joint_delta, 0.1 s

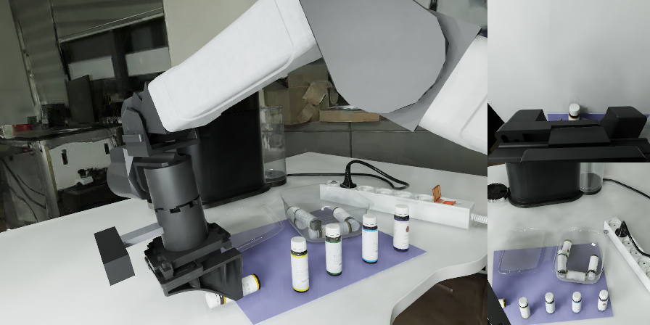R joints 26 151 129 -71 5 -65, 449 158 31, 1 -10 -100, 100 3 0, 42. Camera 71 313 294, 87 -45 -22, -47 -88 -9

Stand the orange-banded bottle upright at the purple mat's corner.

R505535535477540523499
